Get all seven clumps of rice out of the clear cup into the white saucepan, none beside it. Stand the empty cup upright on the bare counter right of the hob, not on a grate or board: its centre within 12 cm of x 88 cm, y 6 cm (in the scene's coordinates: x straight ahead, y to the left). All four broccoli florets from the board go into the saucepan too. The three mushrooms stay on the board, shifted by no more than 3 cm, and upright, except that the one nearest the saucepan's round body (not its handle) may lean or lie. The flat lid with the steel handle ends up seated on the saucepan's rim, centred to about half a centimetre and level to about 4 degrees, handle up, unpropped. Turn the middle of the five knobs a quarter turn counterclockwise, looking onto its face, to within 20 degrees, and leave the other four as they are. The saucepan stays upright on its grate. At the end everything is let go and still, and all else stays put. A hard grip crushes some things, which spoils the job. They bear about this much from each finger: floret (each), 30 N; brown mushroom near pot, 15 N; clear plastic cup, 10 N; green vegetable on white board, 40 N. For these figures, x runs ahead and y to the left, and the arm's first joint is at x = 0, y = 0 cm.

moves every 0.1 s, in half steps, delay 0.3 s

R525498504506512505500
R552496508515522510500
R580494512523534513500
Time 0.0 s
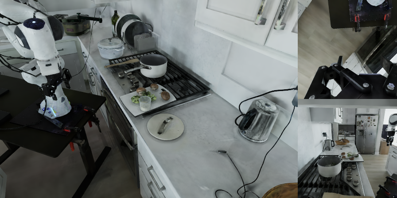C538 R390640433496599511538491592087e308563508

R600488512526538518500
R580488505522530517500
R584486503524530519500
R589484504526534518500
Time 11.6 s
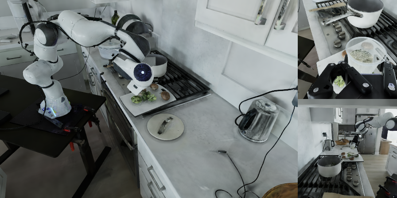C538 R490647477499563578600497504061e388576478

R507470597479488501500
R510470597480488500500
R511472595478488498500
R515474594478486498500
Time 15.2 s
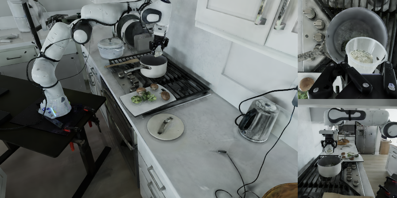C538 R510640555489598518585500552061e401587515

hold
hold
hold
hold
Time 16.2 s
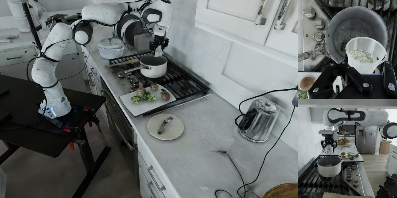C538 R511641555490598515585501552061e402588516

R481536505458500472500
R481532495460500473500
R480530490461500475500
R481526488464500474500
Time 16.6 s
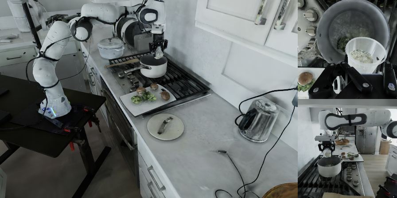C538 R512647560502600495585501552061e398586522

R484524488466500476500
R484520488467498477500
R486516486469498478500
R487514484473498479500
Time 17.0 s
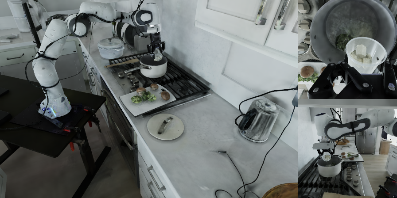C538 R512652561514596474586502552061e393583528

R488512486475498480500
R490510484475496480500
R490510484474496482500
R491512485474496482500
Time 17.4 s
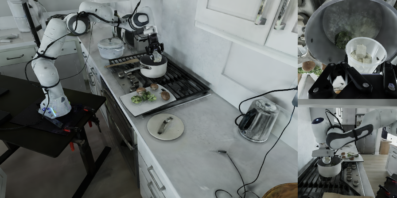C538 R511654561524588458586501551061e390583532

R491512488475496483500
R494514488475496483500
R496518489475496483500
R497518488474496485500
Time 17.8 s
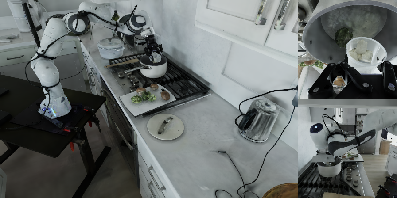C538 R511655560532577445586501551061e387583536

R497520488474498485500
R496516486480498490500
R493512487487498494500
R493508487493498499500
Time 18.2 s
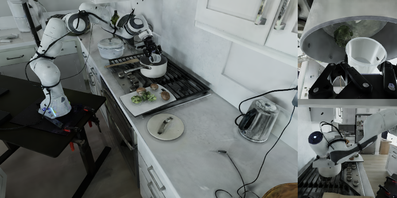C538 R511656561539566436585499552061e386584540

R492504484
R492502484
R491504485
R490504490
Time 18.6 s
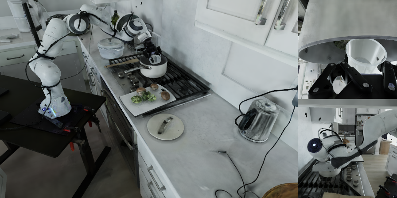C538 R511657561542562434585499552061e385585542

R491504493
R492502497
R496498499
hold
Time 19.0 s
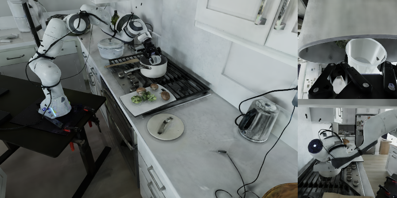C538 R511658559541561432586500552061e385585542

R502496501
hold
hold
R502504501
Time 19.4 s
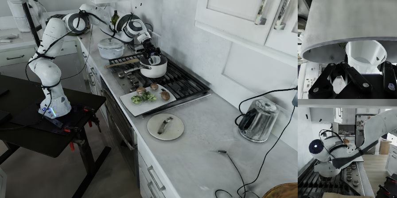C538 R510657559541561433585500552061e384584542

R502504501
hold
hold
hold
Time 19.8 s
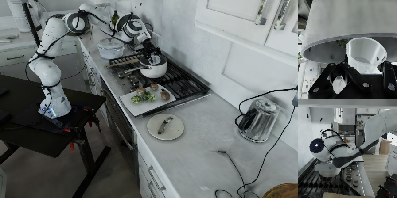C538 R510657559542562433585500553061e384584541

R502484497512504507500
R503468492526506515500
R502452491541508522500
R503440492550508527500
R502436494553508526500
R500440497552508528500
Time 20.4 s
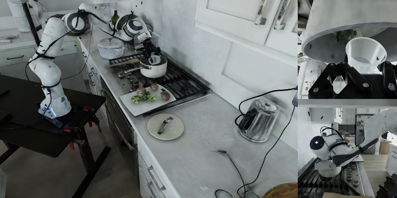C538 R510656558539566436586501552061e384582539

R497450495552510528500
R495456493552512528500
R498464486551516525500
R500468480551518525500
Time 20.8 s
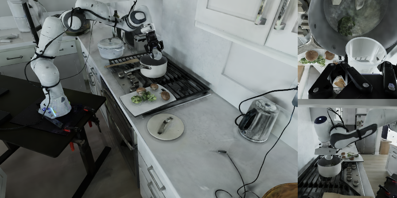C538 R511646554528584453587498549061e385578531

R504476470551522522500
R507480465551524520500
R512488456550528517500
R511494450550530514500
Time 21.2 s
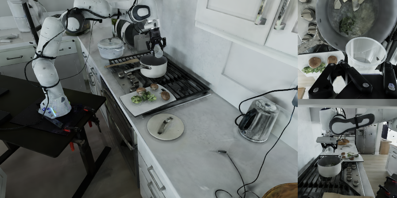C538 R512640549516595474591495541061e388577524

R512498449549530513500
R514498447547532512500
R515498448548532510500
R517498450549532508500
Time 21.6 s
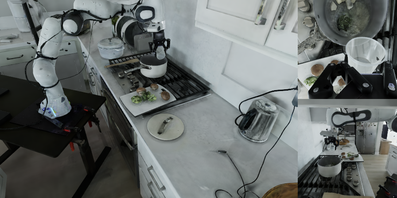C538 R515638538509599496596492526061e391577516

R519500446548532507500
R523504445548534507500
R527510443548534504500
R533514442547536502500
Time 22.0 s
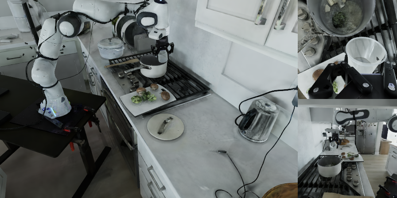C538 R519638526507598516599491508061e393577508

R528514468534526502500
R530518468533526500500
R536518467534528499500
R531516476530524498500
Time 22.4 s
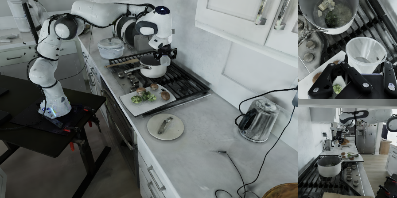C538 R522638513511593535599492489061e394577500

R535518462530528498500
R540520455531530496500
R537516466528526497500
R541522458529528495500
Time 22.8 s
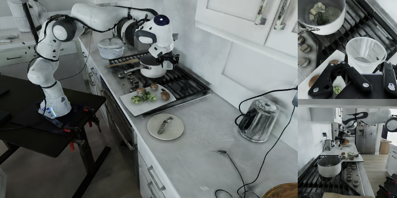C538 R526640505518588544597493475061e395578496

R544524453531532494500
R542522459528528494500
R544526453526530493500
R550526450526532490500
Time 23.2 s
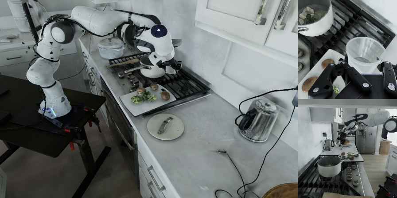C538 R530642495527582550592493461061e395579492

R547524456525530491500
R548528452525530491500
R552528447524530489500
R552528450524530489500
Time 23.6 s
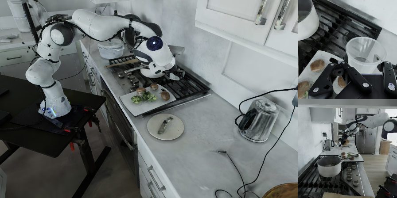C538 R536646485539576552584493447061e396581488

R554530448523530487500
R556532445524532489500
R555530449523530487500
R556540452521528489500
